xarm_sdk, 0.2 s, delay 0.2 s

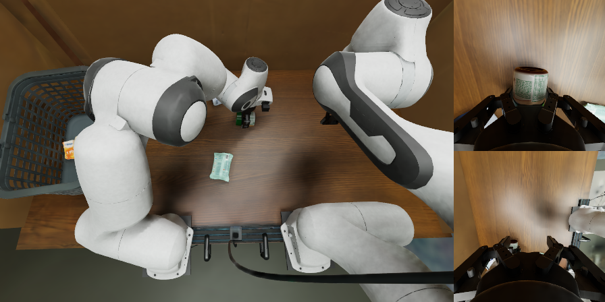R 335 -260 332, 2 0 -100, -100 2 -2, 85. L 465 -54 35, -5 6 -100, -100 0 5, 65. Camera 7 38 907, 33 -1 -94, -4 -100 0
right.set_servo_cartesian([335.2, -260.3, 332.3, -178.6, -0.1, -90.9])
right.set_gripper_position(850)
left.set_servo_cartesian([465.2, -54.4, 34.6, 177.3, 3.3, -90.3])
left.set_gripper_position(649)

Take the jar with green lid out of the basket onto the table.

left.set_servo_cartesian([470.1, -56.7, 32.4, 179.6, 3.9, -90.0])
left.set_gripper_position(848)
